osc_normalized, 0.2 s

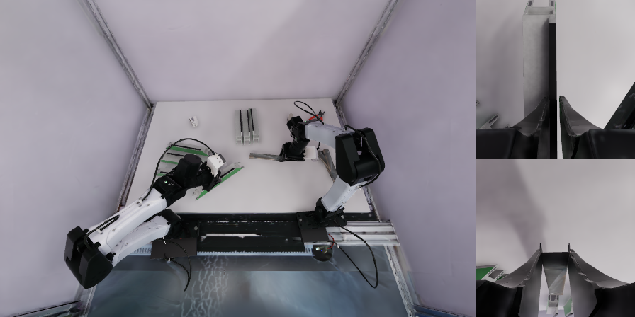R 295 -197 50, 1 8 -100, -98 19 0, 26. L 174 109 131, 41 -69 -60, -85 -52 1, 7. Camera -145 29 852, 49 -1 -87, -7 -100 -3

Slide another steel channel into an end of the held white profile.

[0.063, 0.003, 0.023, 0.024, -0.043, 0.264, 1.00, -0.051, -0.063, -0.138, -0.008, -0.003, -0.018, 1.00]
